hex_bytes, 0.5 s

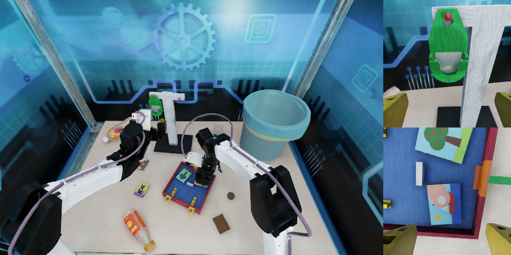R 44 714 406, -18 98 9, 34 -2 94, 64. L -175 525 547, 10 12 99, 99 1 -10, 83. Camera 807, -1 72 69, 100 1 0

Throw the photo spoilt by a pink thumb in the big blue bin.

8057FB7FD8127FE7F750B8008008008008008001F4
